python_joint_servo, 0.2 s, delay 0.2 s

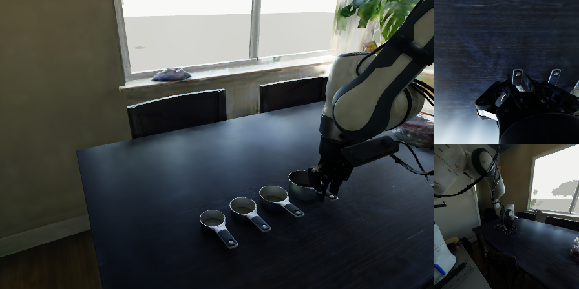R joints -8 44 6 -111 -10 155 5, 600 -18 45, 0 0 -100, 0 100 0, 43. Camera 202 507 486, 79 -42 -45, -47 -88 0
arm.servo_j([-0.145, 0.765, 0.104, -1.945, -0.178, 2.702, 0.084])
arm.gripper.move(0.043)

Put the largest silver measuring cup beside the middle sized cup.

arm.servo_j([-0.145, 0.754, 0.103, -1.950, -0.178, 2.699, 0.085])
arm.gripper.move(0.042)
